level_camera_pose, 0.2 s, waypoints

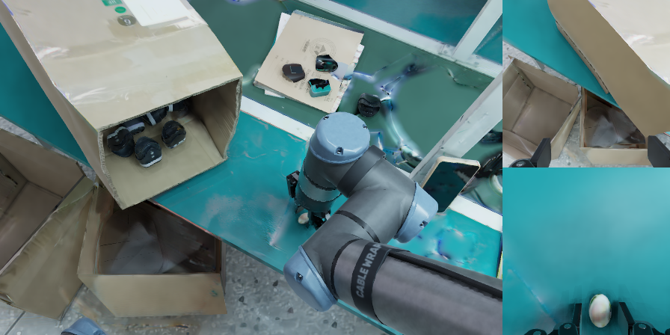R 133 739 282, 0 100 0, 53 0 -84, 36. L -393 336 247, -5 88 47, 100 2 6, 88. Camera 756, 2 88 47, 100 -3 0
R533685320500600500553500416036 L402584312495588547600502506088

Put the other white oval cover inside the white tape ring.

R533685320500600500554500416000
